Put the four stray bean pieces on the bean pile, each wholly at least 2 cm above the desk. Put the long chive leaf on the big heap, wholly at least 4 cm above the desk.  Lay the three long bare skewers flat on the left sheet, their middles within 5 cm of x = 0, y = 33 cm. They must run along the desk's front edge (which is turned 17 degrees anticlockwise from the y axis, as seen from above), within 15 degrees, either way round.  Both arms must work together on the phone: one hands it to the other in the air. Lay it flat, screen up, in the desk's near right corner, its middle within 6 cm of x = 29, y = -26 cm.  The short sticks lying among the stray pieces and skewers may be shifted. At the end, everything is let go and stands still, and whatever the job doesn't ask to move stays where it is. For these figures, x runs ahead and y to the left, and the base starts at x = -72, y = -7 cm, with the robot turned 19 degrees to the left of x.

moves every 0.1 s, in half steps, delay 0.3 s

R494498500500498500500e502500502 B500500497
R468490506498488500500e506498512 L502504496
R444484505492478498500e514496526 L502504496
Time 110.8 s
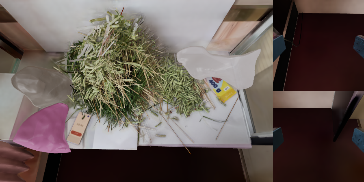C569 R600690184498568573600503500094e604636056 L390693179498569573600502501094e388636051 E500541

R424478501490468494500e522492536
R412474491488460490500e528490542
R408474477484452488500e532486550
R410474461482446484500e536482556
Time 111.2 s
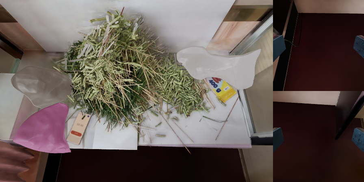C569 R594690183492572569599501511094e606635059 L391693179498569573600502501094e388636052 E500541

R420476443480442480500e540476558
R440480428478440476500e542472560
R465482414476440472500e544468560
R491482406474440470500e544464558
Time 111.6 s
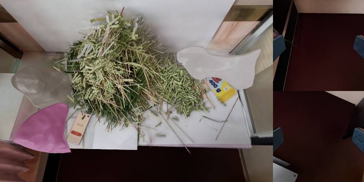C569 R575686176478582553589494546094e613632069 L391693179498569573600502501094e388636052 E500541

R515482402474442470500e542462554
R535480404476448470500e540462546
R549480412478454470500e536464540
R555478424480460472500e530466536
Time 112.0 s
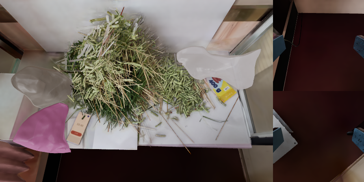C569 R570683157479594526558491581094e622626080 L391693179498569573600502501094e388636052 E500541

R550478438482468476500e524472528
R540482456486478482500e516478522
R522488476492486490500e510486512
R506494490498494498500e506494504
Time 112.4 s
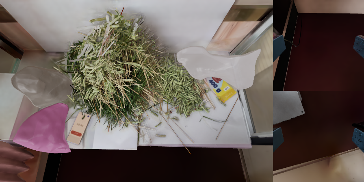C569 R580679139495600505528497596094e629619088 L391693179498569573600502501094e388636052 E500541

R498496498
R496496502
R496498500
R496498500
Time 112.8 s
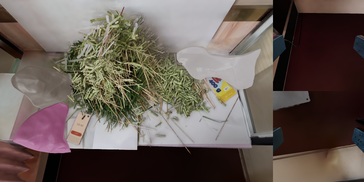C569 R585677135501600500519500598094e631617090 L391693179498569573600502501094e388636052 E500541

R496498500
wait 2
L508502500498500500500e502500504
L536508500494504498500e510500514
L570512498486508494500e520502526
L602512493480510494500e530502540
L628508487478514494500e538500548
L646500481474520496500e546496554
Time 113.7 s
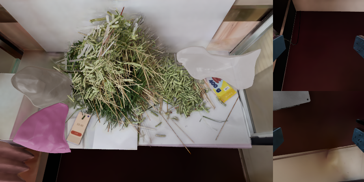C569 R585677134501600500519500598094e631616090 L396694178500571570600500499094e390636054 E500541

L652488473472524498500e549492562
L650474465474526500500e551488564
L638464457476528504500e551484562
L624456453478528508500e552480560
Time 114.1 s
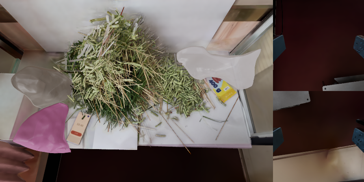C569 R585677134501600500519500598094e631616090 L423696175511583555599496487094e398636064 E500541

L604452453480528510500e550478556
L580452457484526512500e544476550
L558456462488522512500e536480540
L540466472492516510500e526484528
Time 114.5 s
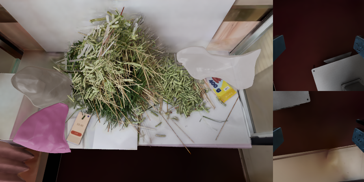C569 R585677134501600500519500598094e631616090 L451689165517592536595496468094e408633076 E500541

L522480484496510506500e516490516
L508492494e506496504
hold
hold
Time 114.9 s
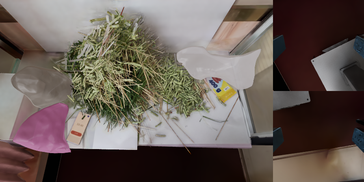C569 R585677134501600500519500598094e631616090 L463681158514595527589499455094e415629084 E500541

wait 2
B505501501
B510502502
B515503503
B518504504
B519504504
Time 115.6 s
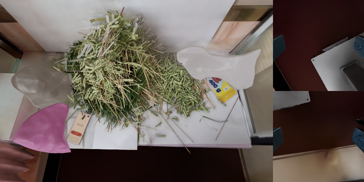C569 R585677135501600500519500598094e631616091 L463680157514596526589500454094e416628085 E500541

B518504503
B518504504
B518504504
B519505504
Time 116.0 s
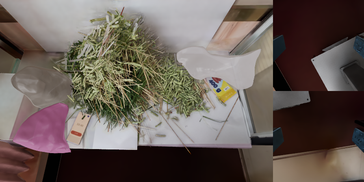C569 R584677139501600500519500598094e630616095 L462680162514596526589500455094e415628088 E500541

B519505504
B519505504
B519505504
B519504504
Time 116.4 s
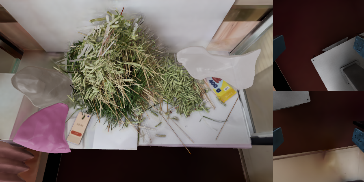C569 R582677145501600500518500598094e629616101 L460680166513596526589500455094e414628092 E500541

B519504503
B519504503
B518504504
B518505504
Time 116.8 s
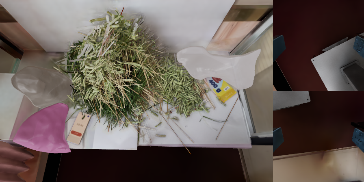C569 R580677150501600500517500599094e628616107 L458680171513596526590500456094e412628097 E500541

B518505504
B519505504
B519505504
B519504504
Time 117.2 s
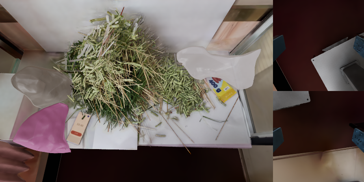C569 R579677155501600500516500599094e626616112 L457680175513596526590500457094e411628101 E500541

B519504504
B519504504
B519504503
B519505504
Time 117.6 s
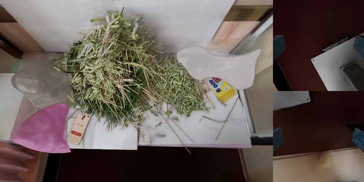C569 R577677161501600500516500599094e625616118 L455680180513596527590500457094e410628105 E500541

B519505504
B518505504
B518505504
B518504504
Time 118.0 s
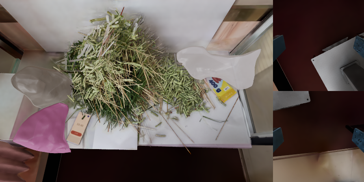C569 R575677166501600500515500599094e623616124 L453680184513596527591500458094e408628109 E500541

B519504504
B519504503
B519504503
B519505504
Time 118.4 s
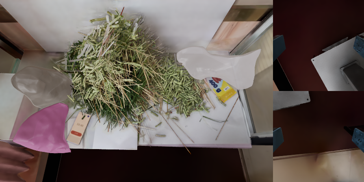C569 R573677172501600500514500599094e622616130 L451680188512596527591500459094e407628113 E500541

B519505504
B519505504
B519505504
B519504504
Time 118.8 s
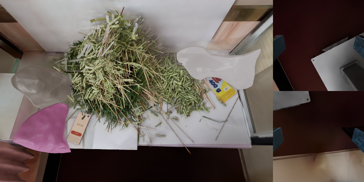C569 R572677177501600500514500599094e620616135 L449680193512596527591500459094e406628118 E500541

B519504504
B518504504
B518504504
B518505504
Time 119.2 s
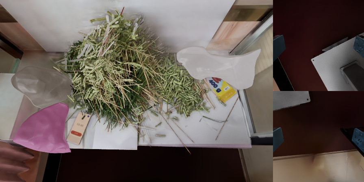C569 R569677182501600500513500599094e618616141 L447680197512596527592500460094e404628122 E500541

B519505503
B519505504
B519505504
B519504504
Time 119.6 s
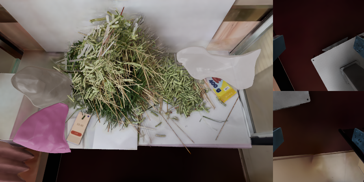C569 R568677188501600500512500599094e617616147 L445680202512596527592500461094e403628126 E500541

B519504504
B519504504
B519504504
B519505504
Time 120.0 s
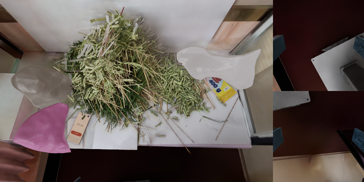C569 R565677193501600500511500599094e615616152 L442680206512596527592500461094e401628130 E500541

B519505503
B519505503
B518504504
B518504504
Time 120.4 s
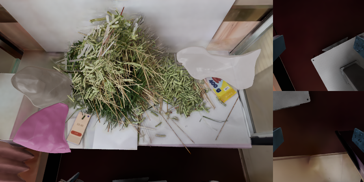C569 R563677198501600500510500599094e613616158 L440680211511596527592500462094e399628134 E500541

B518504504
B519505504
B519505504
B519505504
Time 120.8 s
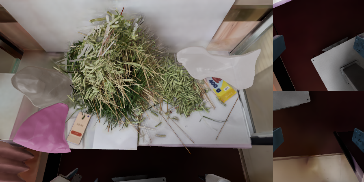C569 R561677203501600500510500600094e612616164 L438680215511596527593500463094e398628138 E500541

B519504504
B519504504
B519504503
B519504503
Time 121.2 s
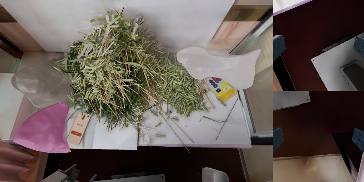C569 R559677209501600500509500600094e610616169 L436680219511596527593500463094e396628142 E500541

B519505504
B519505504
B519505504
B519504504
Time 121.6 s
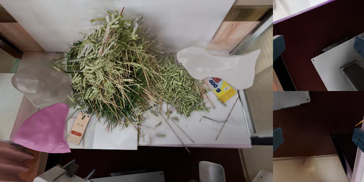C569 R557677214501600500508500600094e608616175 L434680224511596527593500464094e395628146 E500541

B518504504
B518504504
B518504504
B519505503
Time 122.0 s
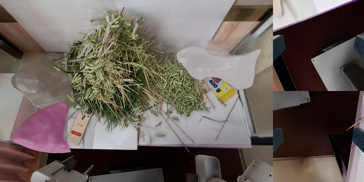C569 R555677219501600500508500600094e606616181 L431680228511596528594500465094e393628150 E500541

B519505504
B519505504
B519504504
B519504504
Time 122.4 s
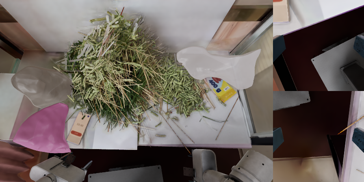C569 R553677224501600500507500600094e604616186 L429680232510596528594500465094e391628154 E500541

B519504504
B519504504
B519505503
B519505503
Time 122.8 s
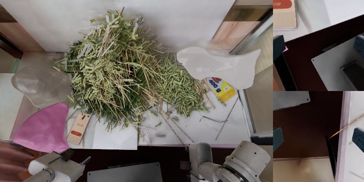C569 R550677230501600500506500600094e602616192 L427680236510596528594500466094e389628158 E500541

B519505504
B519504504
B519504504
B519504504
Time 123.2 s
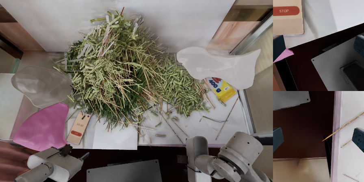C569 R548677235501600500505500600094e600616197 L425680241510596528594500467094e388628162 E500541

B518504504
B518505504
B518505504
B519505504
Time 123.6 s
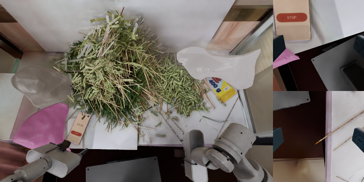C569 R546677240501600500505500600094e598616203 L422680245510596528595500467094e386628166 E500541

B519504504
B519504503
B519504503
B519504504
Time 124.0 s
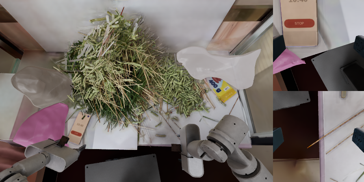C569 R543677245501600500504500600094e596616208 L420680249510596528595500468094e384628170 E500541

B519505504
B519505504
B514504503
B509502502
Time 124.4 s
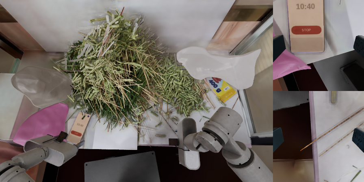C569 R541677250501600500503500600094e594616214 L417680253509596528595500469094e382628174 E500541

hold
hold
hold
hold
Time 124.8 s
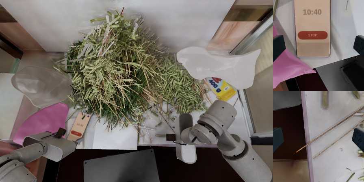C569 R539677254501600500503500600094e591617218 L415680257509596528595500469094e381628177 E500541

R483516507e482508501
R444552519e441524498
R417576522500498500500e414532493
R429562514500496500500e426524493
R467528504e466510496
R494506501
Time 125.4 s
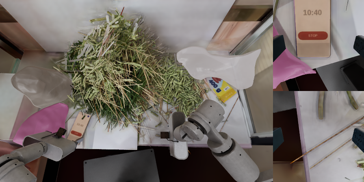C569 R532684257501600500502500600094e586619218 L415680257509596528595500469094e381628177 E500541

hold
hold
hold
R502502500500504500460
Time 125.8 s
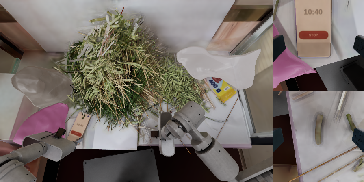C569 R524690258501600500500500600094e577622218 L415680257509596528595500470094e380628177 E500541

R504504501500506500460
R506506499500508500460
R506504501500508500460
R502504500500504500473
R500506500500500500487
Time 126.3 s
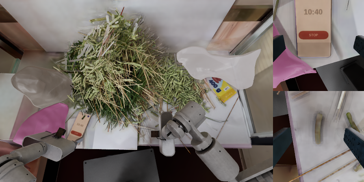C569 R525690258501600500502500600064e577622217 L415680257509596528595500470094e380628177 E500541

R500508500500500500495
R500504500
R500504500
R500506500
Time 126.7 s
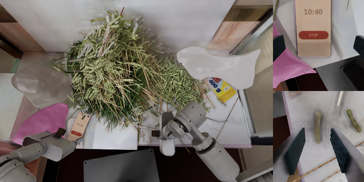C569 R525691258501600500505500600033e578622217 L415680257509596528595500470094e380628177 E500541

R500506500
R502504500
R502504500
R500506500
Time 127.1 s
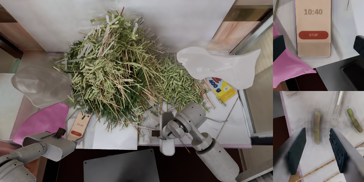C569 R526692258501600500505500600031e578622216 L415680257509596528595500470094e380628177 E500541

R500506500
R500504500
hold
hold
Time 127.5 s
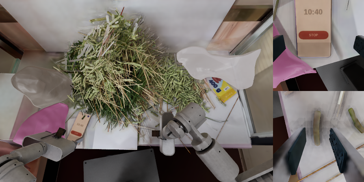C569 R526693258501600500505500600031e578623216 L415680257509596528595500470094e380628177 E500541

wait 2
R500502498500500500488
R498504498500500500488
R498506498500500500494
R498504498
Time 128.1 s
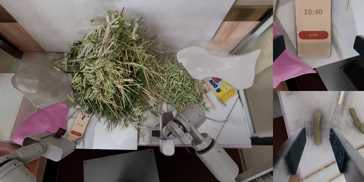C569 R526694258501600500505500600028e578623216 L415680257509596528595500470094e380628177 E500541

R500504498
R500504500
R500506500
hold
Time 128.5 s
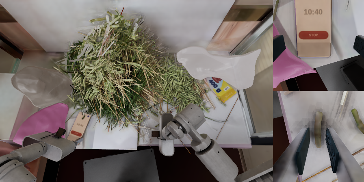C569 R526695258501600500505500600021e578623215 L415680257509596528595500470094e380628177 E500541

R500504498
R500504500
R500506500
hold
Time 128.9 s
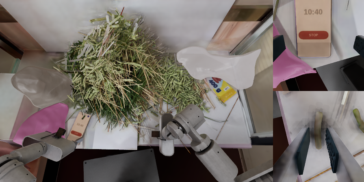C569 R526696258501600500505500600021e577623215 L415680257509596528595500470094e380628177 E500541

hold
hold
hold
hold
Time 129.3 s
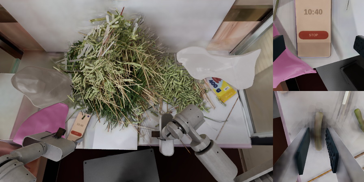C569 R526697258501600500505500600021e577623215 L415680257509596528595500470094e380628177 E500541

R500502500
hold
R500502500
R500504500
hold
R500502500
R500504500
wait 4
